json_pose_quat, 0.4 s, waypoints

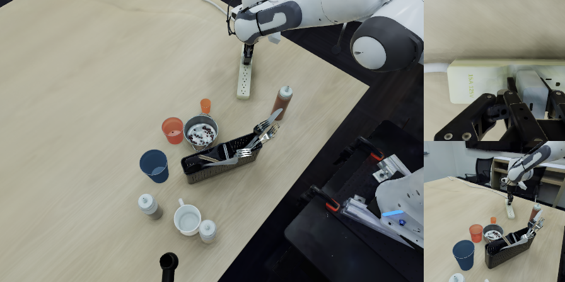R 715 -91 42, 0 -1 -100, -64 77 0, 29. Camera 237 549 894, 33 -30 -90, -69 -73 -1
{"arm": {"position": [0.715, -0.091, 0.042], "rotation": [0.002, 0.339, -0.941, 0.002], "gripper": 0.029}}

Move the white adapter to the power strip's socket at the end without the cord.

{"arm": {"position": [0.715, -0.090, 0.039], "rotation": [0.001, 0.338, -0.941, 0.001], "gripper": 0.028}}
